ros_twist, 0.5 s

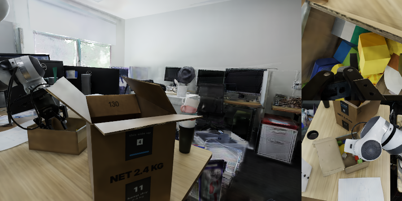R 440 111 91, 17 -50 -85, -69 56 -46, 49. Camera 136 -593 382, 80 57 -20, 59 -81 5

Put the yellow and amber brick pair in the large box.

twist: {linear: {x: 0.000, y: 0.001, z: 0.000}, angular: {x: 0.00, y: 0.00, z: 0.00}}
gripper: {position: 0.049}
